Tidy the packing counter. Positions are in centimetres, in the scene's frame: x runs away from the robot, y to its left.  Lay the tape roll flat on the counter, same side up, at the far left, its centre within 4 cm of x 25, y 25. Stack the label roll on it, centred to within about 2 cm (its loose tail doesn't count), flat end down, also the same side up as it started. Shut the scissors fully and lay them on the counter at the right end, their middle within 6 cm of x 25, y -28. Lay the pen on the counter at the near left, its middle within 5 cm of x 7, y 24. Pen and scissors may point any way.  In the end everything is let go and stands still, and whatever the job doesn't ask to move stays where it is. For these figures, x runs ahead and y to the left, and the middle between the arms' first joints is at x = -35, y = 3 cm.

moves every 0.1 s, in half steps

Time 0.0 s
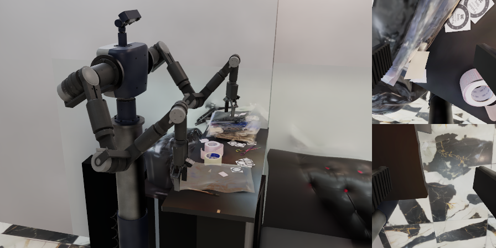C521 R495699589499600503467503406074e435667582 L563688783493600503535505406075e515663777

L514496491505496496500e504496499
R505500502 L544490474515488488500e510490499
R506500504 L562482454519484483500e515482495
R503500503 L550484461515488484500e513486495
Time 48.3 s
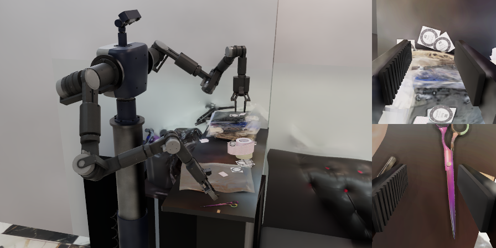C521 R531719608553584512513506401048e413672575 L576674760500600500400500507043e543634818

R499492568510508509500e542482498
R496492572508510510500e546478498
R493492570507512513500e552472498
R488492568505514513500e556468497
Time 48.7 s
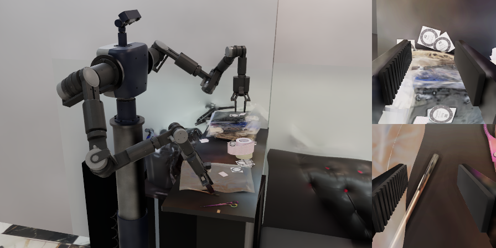C521 R529719622546588513502513401048e422668574 L576674760500600500400500507043e543634818

R485492560502516512500e556464497
R482492551498516511500e554460496
R480492539494518508500e554458496
R480492528494518506500e551456495
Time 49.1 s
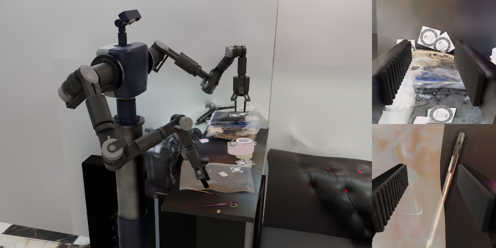C521 R524718631539592505486512402048e433660574 L576674760500600500400500507043e543634818

R480494516491520505500e549454495
R482492504491520503500e545452497
R484492497490518501500e541454496
R487492488487518500500e537458497
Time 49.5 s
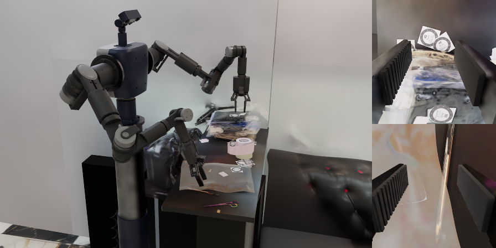C521 R520718632537593493470505405048e441651573 L576674760500600500400500507043e543634818

R489490487489514500500e532462499
R493490487491512499500e523468498
R495494487493510498500e516476498
R498496494497504497500e508486497
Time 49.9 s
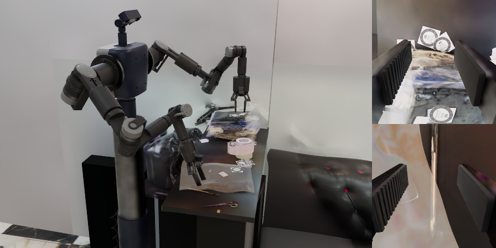C521 R518716629536592485462500408048e446646573 L576674760500600500400500507043e543634818

R501498496e501494497
hold
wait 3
R502512499e499506504
R508534497500504500500e497516510
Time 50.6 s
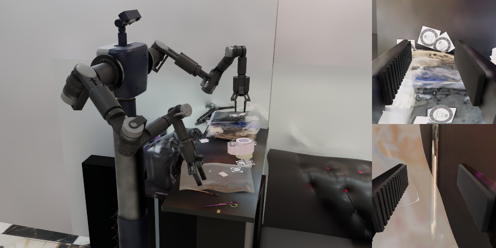C521 R519717629538591485461500408048e446645573 L576674760500600500400500507043e543634818

R507540495e497518510
R499524496e498510505
R498506501
hold
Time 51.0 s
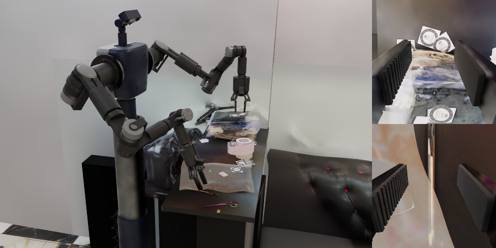C521 R520721628537591484460500408048e445647573 L576674760500600500400500507043e543634818

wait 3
R500500500500500500495
R500500500500500500495
R500500500500500500495
R500500500500500500490
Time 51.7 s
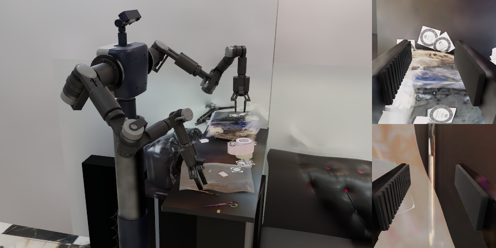C521 R520721628537591484460500408042e445647573 L576674760500600500400500507043e543634818

R500500500500500500495
R500500500500500500490
R500500500500500500490
R500500500500500500495
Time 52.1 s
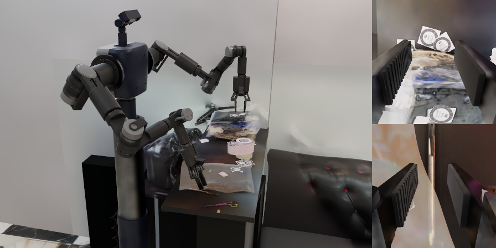C521 R520721628537591484460500408028e445647573 L576674760500600500400500507043e543634818

R500500500500500500493
hold
hold
hold
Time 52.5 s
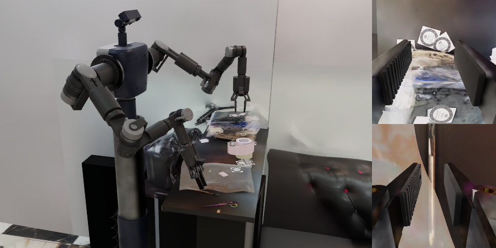C521 R520721628537591484460500408023e445647573 L576674760500600500400500507043e543634818

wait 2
R508508497
R513514495
R510516499
R506516500
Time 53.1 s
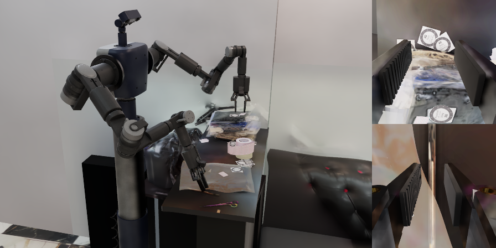C521 R522723627537591484460500408023e445648574 L576674760500600500400500507043e543634818

R502516499e506492500
R500516500e508488497
R499508498498500501495
R500502500498500501495
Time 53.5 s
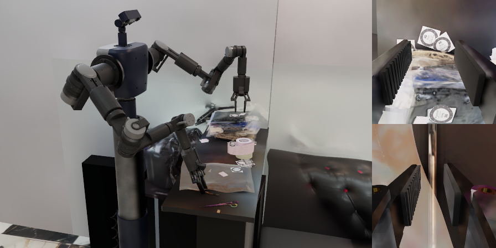C521 R521727628537592484460500408020e446647574 L576674760500600500400500507043e543634818

R500500500500500500490
R500500500500500500490
R500500500500500500492
R500500500500500500495
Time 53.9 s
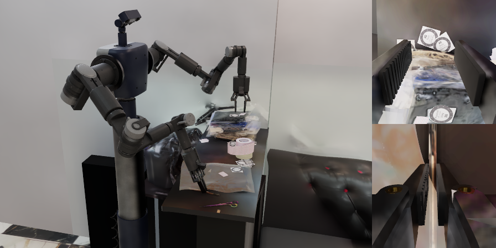C521 R521727629537592484460500408007e446647574 L576674760500600500400500507043e543634818

R499500498500500500495
R500500500500500500495
R500500500500500500495
R501500502500500500495
R500488500500500500505
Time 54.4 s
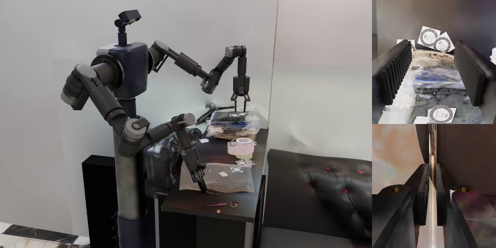C521 R521726628537592484460500408006e446647574 L576674760500600500400500507043e543634818

R500476500
R502470499
R502480499
R502480499
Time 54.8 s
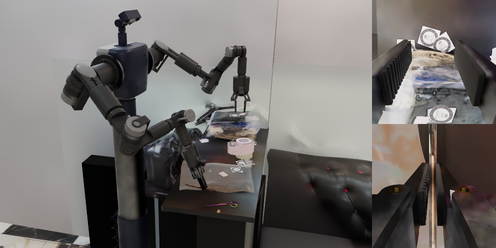C521 R521722629536592484461500408006e447645574 L576674760500600500400500507043e543634818

R501474502e513470493
R503472501e514466491
R505482496
R504494499
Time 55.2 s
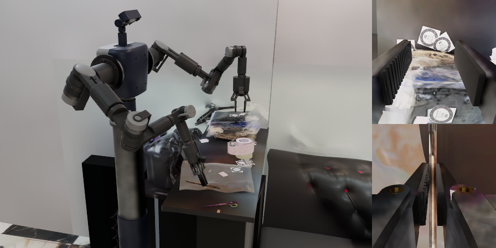C521 R522718629537592484460500408006e449641573 L576674760500600500400500507043e543634818

hold
hold
R506498511500496500500e506500506
R525488540501488502500e523498524
R547476583501476502500e545496550
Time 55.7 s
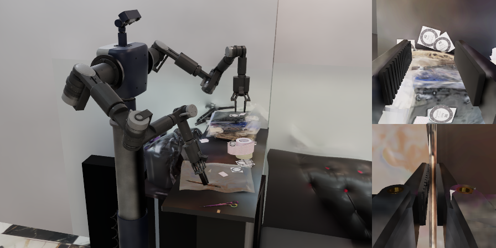C521 R524717633536592486466499406006e452640576 L576674760500600500400500507043e543634818

R564460626503464501500e563492575
R569448658503454501500e575484597
R568436684503448501500e579476614
R557426703503442501500e575468628
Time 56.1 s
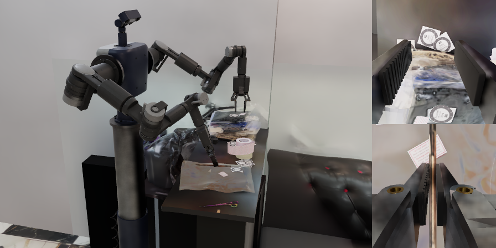C521 R538707665537593500501499400006e466637595 L576674760500600500400500507043e543634818

R541420710503442501500e567462635
R522420706503444501500e554460634
R505426693504448499500e540460624
R493436664504456499500e527464605
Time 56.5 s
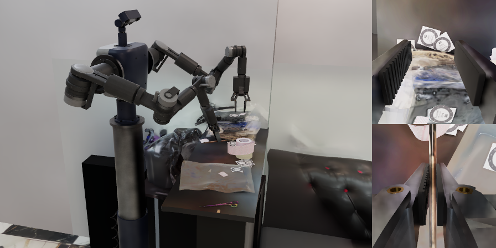C521 R542692704534593516540501408006e476629619 L576674760500600500400500507043e543634818

R487450624502466499500e516470581
R489470576502480499500e508482552
R494488532500492500500e504492522
R498496511
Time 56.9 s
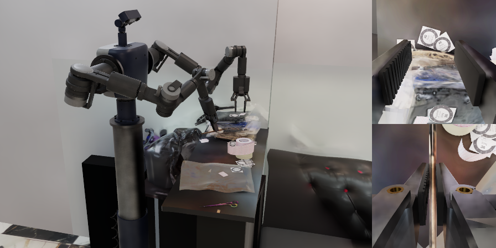C521 R540686719531593521552502415006e478626630 L576674760500600500400500507043e543634818

hold
hold
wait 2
R503542520502494499500e494522513
R502636565501482497500e477566544
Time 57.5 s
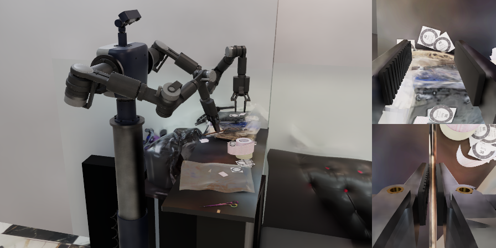C521 R543692721533592523555501416006e477628631 L576674760500600500400500507043e543634818

R485706595499474498500e462596573
R468676584500476500500e462580567
R472584542501490502500e480538533
R489520512
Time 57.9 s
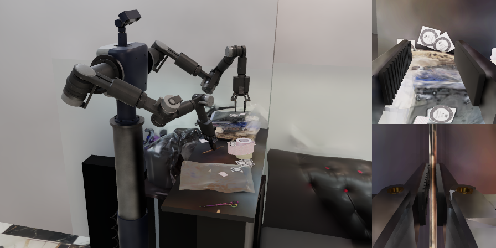C521 R539719733530592527565501424006e472641641 L576674760500600500400500507043e543634818

hold
hold
hold
R500512500
R500520500
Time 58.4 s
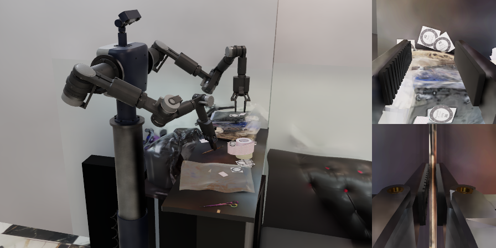C521 R540720733531591527564501424006e472641641 L576674760500600500400500507043e543634818

R498516501
R498514501
R498516501
R498518501
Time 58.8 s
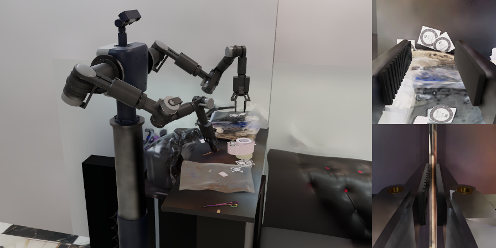C521 R540723734531591526564501424006e471643642 L576674760500600500400500507043e543634818

R500516500
R499510498500500500514
R498504501500500500514
R500500500500500500512
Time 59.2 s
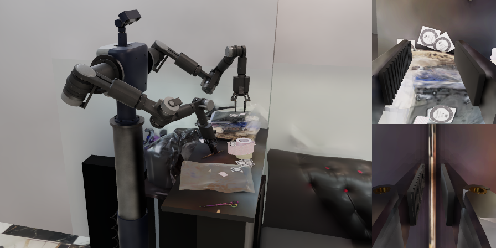C521 R540725733531591526564501424017e471643642 L576674760500600500400500507043e543634818

hold
hold
hold
hold
R500488500500500500512
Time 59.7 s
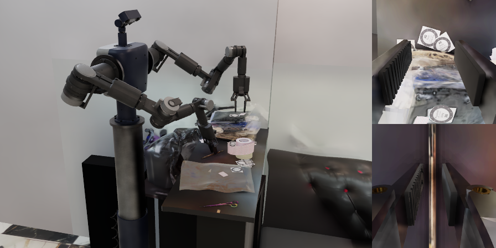C521 R539725733530592526565501424020e471643642 L576674760500600500400500507043e543634818

R500476500500500500512
R500472500500500500509
R501472502500498500523e501498502
R503472501499500498522e501498502
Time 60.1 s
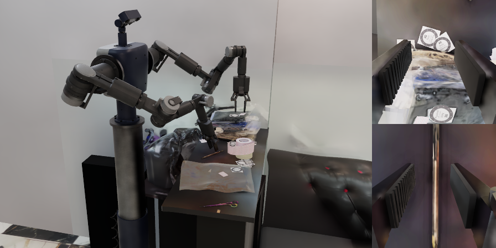C521 R539719734530592527565501424041e471642642 L576674760500600500400500507043e543634818

R501478502500500500515
R500490500
hold
hold
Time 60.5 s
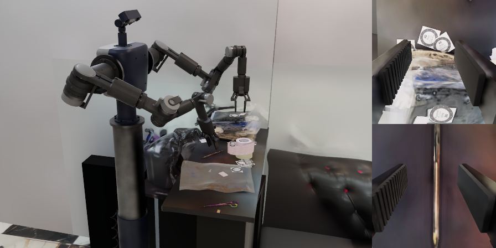C521 R539718734530592526565500424048e472641640 L576674760500600500400500507043e543634818

hold
R503494471499506503500e503498480
R504476397497518510500e509490431
R502448308493530517500e513478370
R497422246488538519500e506462332
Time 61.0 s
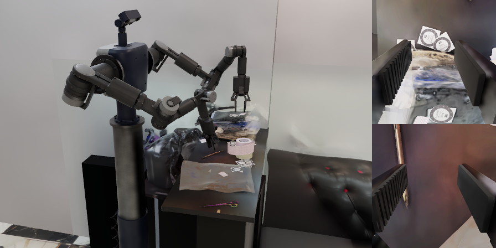C521 R536710709524595519553504415048e473639625 L576674760500600500400500507043e543634818

R484402234487538517500e493450326
R473404270487532511500e484448347
R479434344491522505500e483462398
R494470434496508501500e491484457
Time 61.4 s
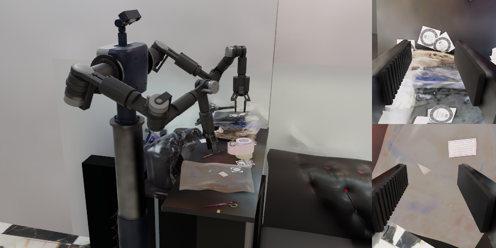C521 R532695670519598508536500407048e471630599 L576674760500600500400500507043e543634818

R501492485
hold
hold
hold
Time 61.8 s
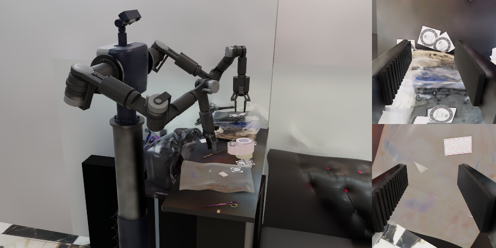C521 R532694668518598507535500406048e471630598 L576674760500600500400500507043e543634818

hold
hold
hold
hold
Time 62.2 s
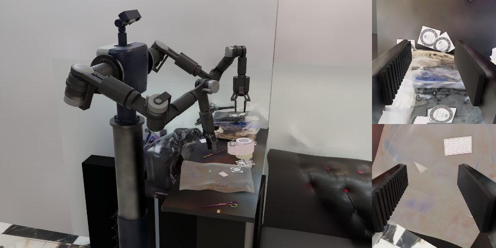C521 R532694668518598507535500406048e471630598 L576674760500600500400500507043e543634818

hold
hold
hold
hold
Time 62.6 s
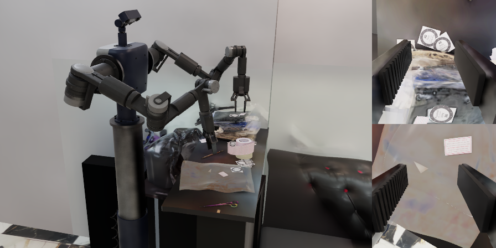C521 R532694668518598507535500406048e471630598 L576674760500600500400500507043e543634818

done
